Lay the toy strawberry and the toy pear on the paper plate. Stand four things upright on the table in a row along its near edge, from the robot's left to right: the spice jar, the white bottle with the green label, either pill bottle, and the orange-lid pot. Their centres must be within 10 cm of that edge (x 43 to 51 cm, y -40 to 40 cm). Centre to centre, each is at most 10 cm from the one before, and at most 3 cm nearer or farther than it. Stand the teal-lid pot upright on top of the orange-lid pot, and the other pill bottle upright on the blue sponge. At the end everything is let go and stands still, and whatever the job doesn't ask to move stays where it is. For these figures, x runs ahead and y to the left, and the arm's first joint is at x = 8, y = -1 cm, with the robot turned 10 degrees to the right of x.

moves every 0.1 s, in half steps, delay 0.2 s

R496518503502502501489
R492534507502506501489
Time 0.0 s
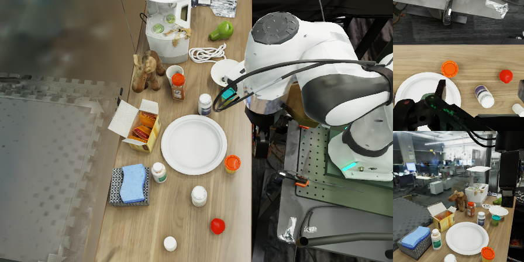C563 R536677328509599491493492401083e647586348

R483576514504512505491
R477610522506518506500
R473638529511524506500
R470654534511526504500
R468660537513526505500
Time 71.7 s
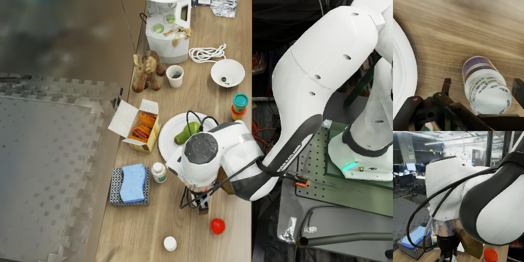C563 R500737311499600499518499402069e583597347

R500500500500500500460
R499500502500500500460
R499502502500500500460
R499478502500500500460
R499454502500500500460
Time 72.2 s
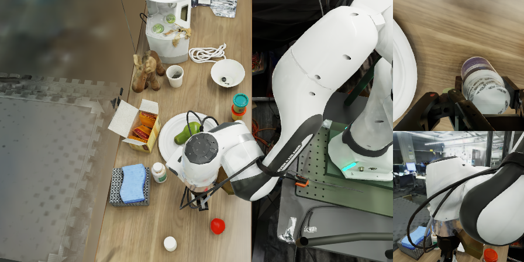C563 R500737311499600499518499402047e583596347

R475414505
R455376507
R420362513
R392362514
R366386516497496494490
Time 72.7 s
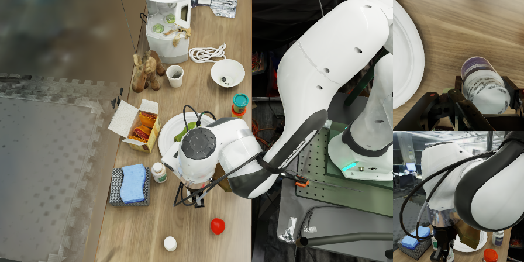C563 R494726313497600501516501401047e585595347

R351410515496496491490
R343444512494496490490
R339470511494496490490
R350502507494496490490
R363524505496494491490
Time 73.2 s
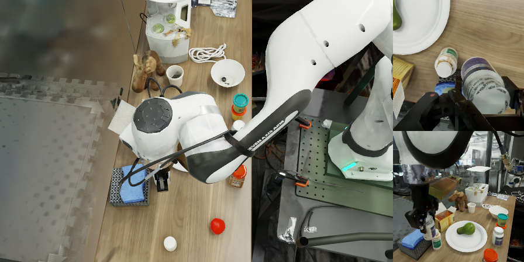C563 R469706318495600502515503401047e580599348

R402546501496494491490
R436560497498494492490
R464556494498494492490
R481542494499492493490
R485520494500492496490
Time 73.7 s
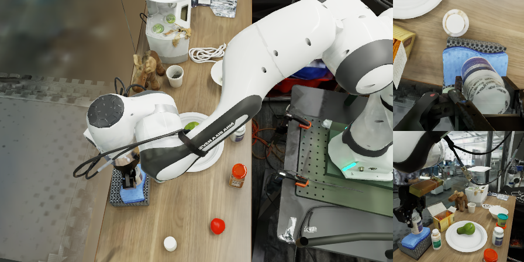C563 R453714319497600500515500401047e567610348

R487504495499494497490
R489496496499494497490
R490496497499494497490
R492498498499494497490
R494498499499494497490
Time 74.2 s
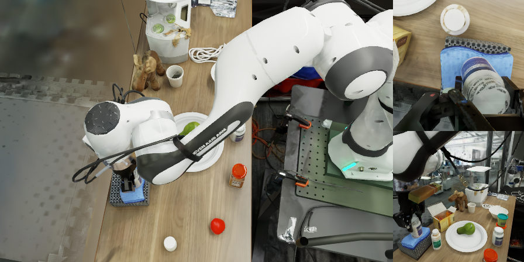C563 R452717319498600500515501401047e564613348

R496500498499494497490
hold
hold
hold
hold
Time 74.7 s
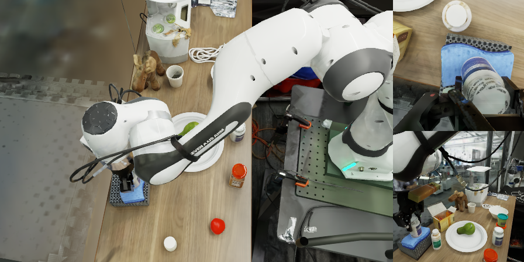C563 R451717319499600500518501402047e563614348

hold
hold
hold
R501498498498502499525
R501496498498502499525
R501496498498502499525
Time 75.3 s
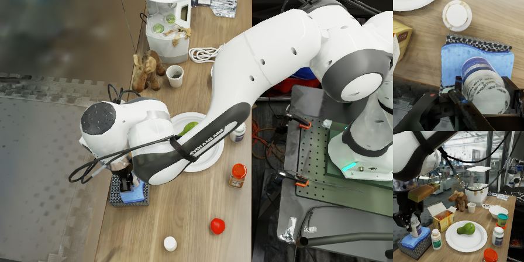C563 R451717319499600500518501402047e563615348

R501496498498500499517
R503480499500500500508
R503462499
R509422505
R516388509
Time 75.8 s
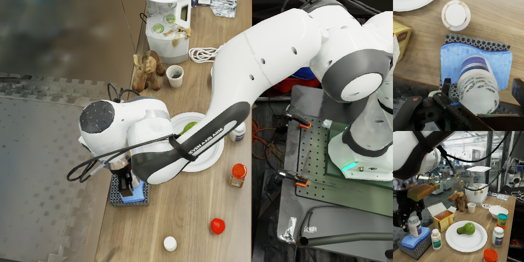C563 R451715318499600500518500402072e564614348

R546390525
R569408540
R600474559
R624534574
R611588565
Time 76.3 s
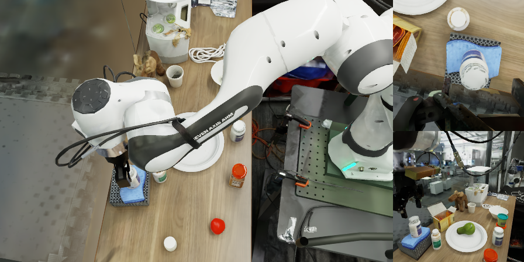C563 R455698322499600500518500402071e569608349

R588616548
R559606525
R537584511
R520546504
R510522503
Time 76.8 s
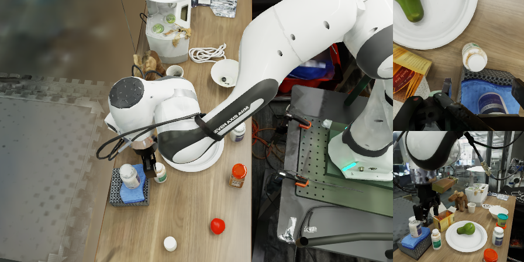C563 R468715330502600500518500402071e575602352

R505508503
R504504505
R506502506
R508500507
R509496505
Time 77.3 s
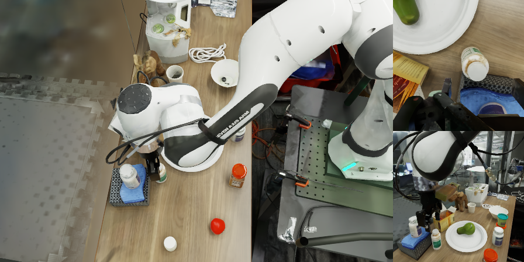C563 R468719330500600499518499402071e575602352

R507494504
R504494500
hold
hold
hold
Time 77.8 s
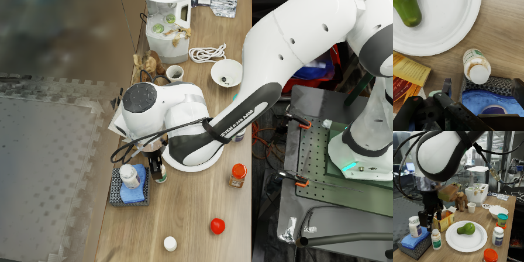C563 R470718330499600500518500402071e576601352

hold
R497502501
R497502501
R498502499
R496502498
R496502498
R496502498
R498502499
R498502499
R498502499
R498502499
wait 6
R494514499
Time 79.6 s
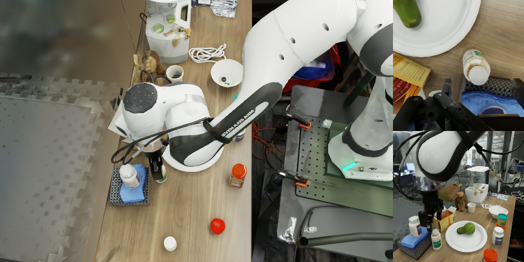C563 R470718330499600500518500402071e576602352

R493528501
R494546499
R493558501
R493564501
R493564501
R494558503
R495550504
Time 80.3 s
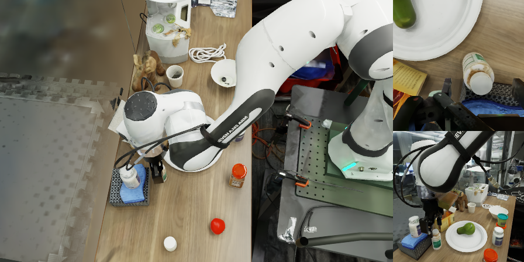C563 R469728330500600500518500402071e572605352

R494536506
R494524506
R494512506
R495504504
R495500504
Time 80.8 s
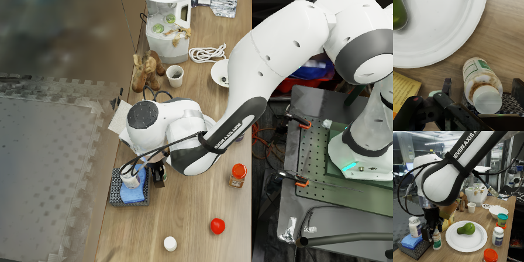C563 R469735330500600499518499402071e569608353

R495500504
R495500504
R495500504
R497500505
hold
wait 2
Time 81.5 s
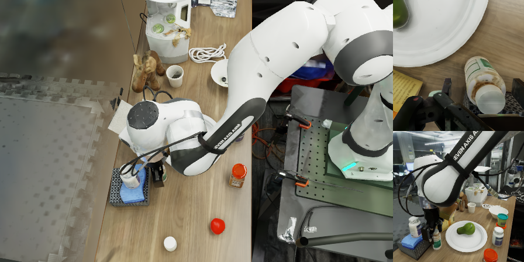C563 R469735330499600500518500402071e569608352

hold
hold
R503500499498500499460
R503500499498500499460
R503502499498500499460
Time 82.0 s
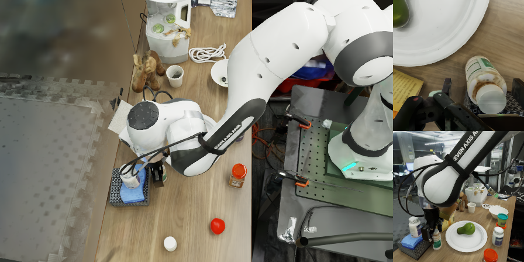C563 R469735330499600500518500402069e569608352

R503502499498500499460
R503502499498500499460
R503504499498500499460
R503480499498500499460
R503456499498500499460
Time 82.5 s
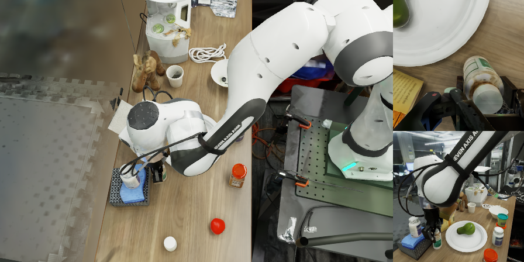C563 R469735330499600500518500402044e569608352

R528416506498490499490
R557380513499482497490
R607366522499466497490
R648368530500456496490
R679390538500446496490
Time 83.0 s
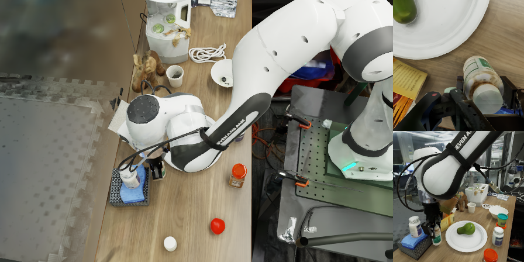C563 R470725331498600500524500403044e576602353

R699410544500442496490
R709436547502438496490
R713454548502436496490
R709482547503436499490
R702504546502438501490
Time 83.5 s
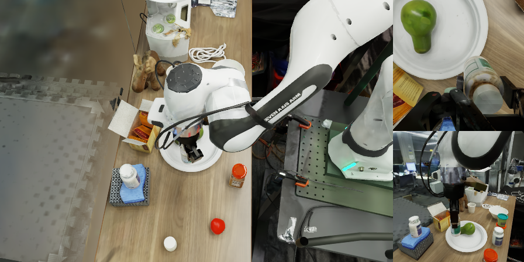C563 R498710338500600499556499417044e601588353

R673540542501446503490
R645568538500454504490
R599586527499468506490
R562596516497478505490
R529586505498488504490
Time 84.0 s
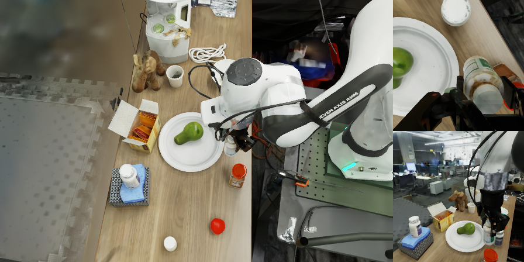C563 R528719345502600500579499439044e619584350

R510578499498492504490
R498562499499494502490
R496550500
R494530503
R494514506
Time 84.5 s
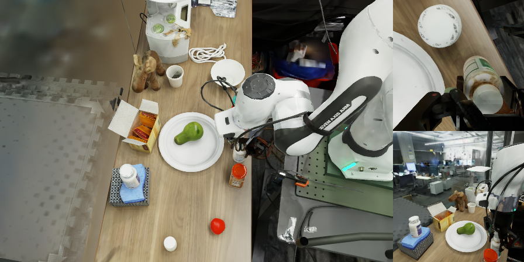C563 R532733345500600499581499442044e614584351

R493502508
R491498509
R493498508
R493498508
R493498508
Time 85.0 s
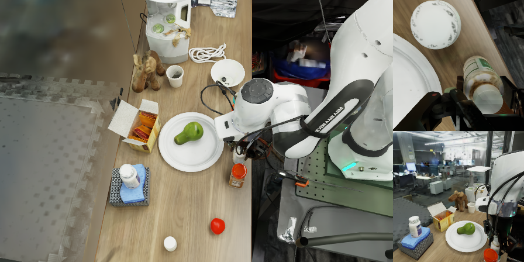C563 R532735345500600499582499443044e610585352

R495498504
R496498503
hold
hold
hold
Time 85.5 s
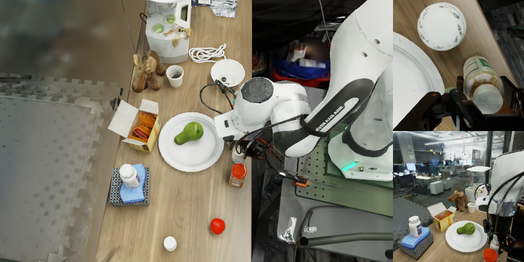C563 R531735346500600500582500443044e610585352

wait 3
R501500498498500499528
R501498498498500499528
R501498498498500499528
R503496499498500499520
R503476499498500499512
R503454499
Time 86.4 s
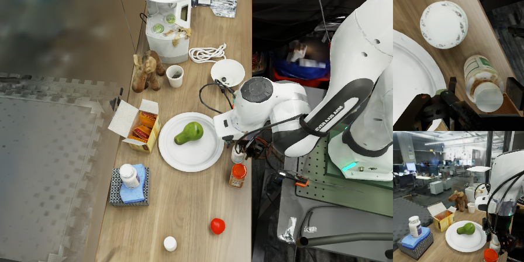C563 R531735346499600500582500443069e611585352

R505406498
R508364498
R501352464496498503500
R494358431493496505500
R485402380487496507500
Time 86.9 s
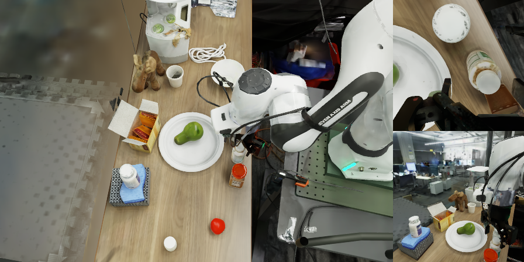C563 R529721346500600500581500441072e619584350

R475442345485496508500
R467490323484498505500
R459520316482500504500
R449554317481500506500
R444578322479502505500
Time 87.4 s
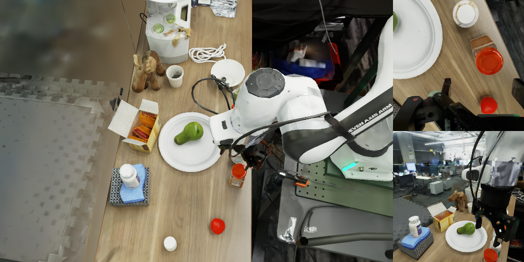C563 R523708321492599494583503444072e626584347

R448602344482502504500
R453618361483502502500
R464612403488502500500
R475600437491502500500
R483564464
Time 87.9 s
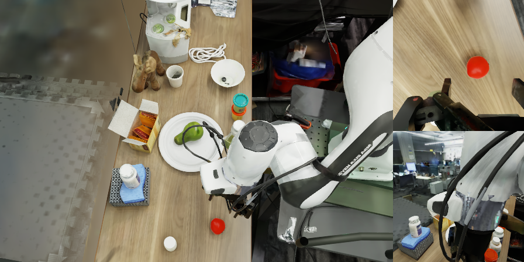C563 R515723295488598485582501443072e607587345

R488534480
R491512488
R495500493
R498498495
R500500496
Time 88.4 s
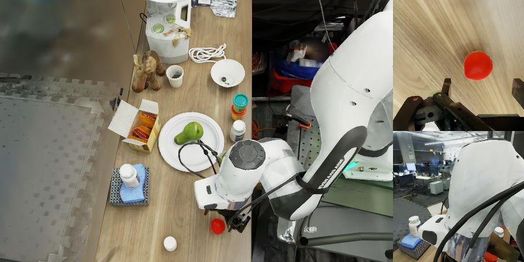C563 R513731291488598482582499443072e594591344

R502502496
hold
hold
hold
hold
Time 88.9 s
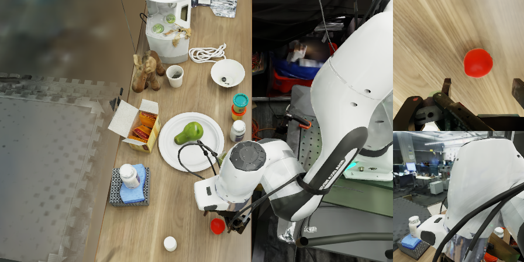C563 R513731290488598482582500443072e594591344

hold
R501516503
R499532502
R499550502
R502562501
R503564499
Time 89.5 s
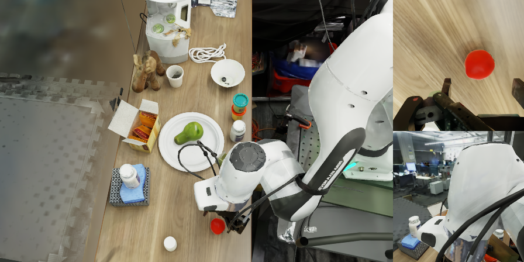C563 R513734291487598482582500443072e592592343

R501560498
R499544497
R496530495
R494514494
R491504495
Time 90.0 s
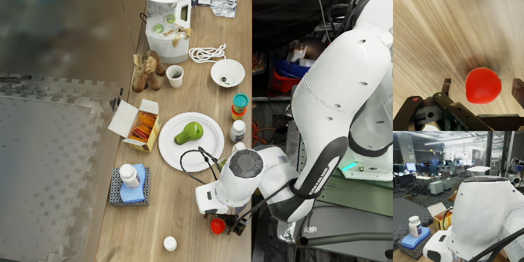C563 R514744291488598482582500443072e585596342

R491500495
R493498496
R493498496
R493498496
R495498497
hold
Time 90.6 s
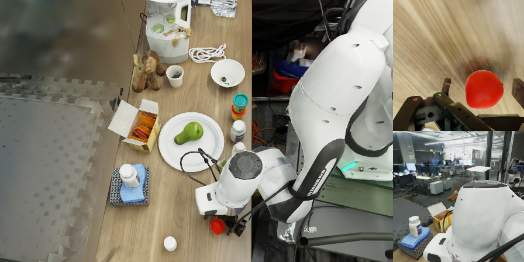C563 R513745291488598482582500443072e583597341

hold
hold
hold
R502502501501500498460
R502502501501500498460
R502502501501498498460
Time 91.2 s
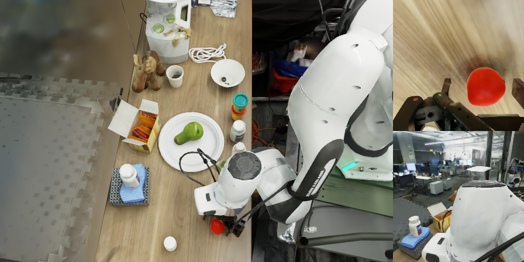C563 R513745290487598482582500443069e583597341

R502502501501498498460
R502502501501500498460
R502502501501500498460
R501478503501500498460
R501452503500498500460
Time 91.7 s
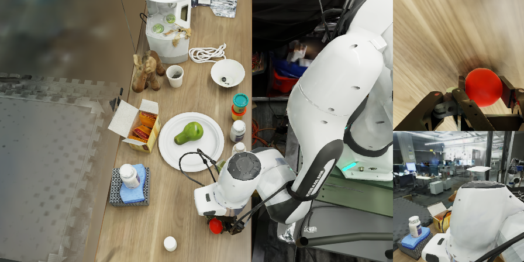C563 R513745290488598482582500443040e584597342

R492416532500492500490
R485384560500484500490
R471378607500474500490
R465386640499466502490
R460414661499458502490
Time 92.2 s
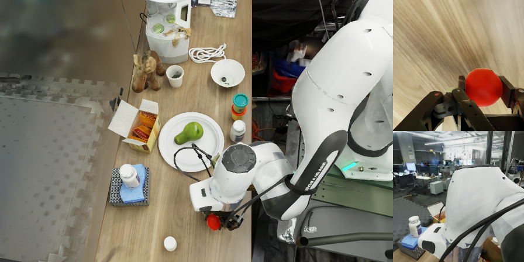C563 R509734296490598482585499447040e589593346

R460440665499454502490
R459470660497452501490
R456490656496452500490
R455518642495454502490
R453540629493458501490
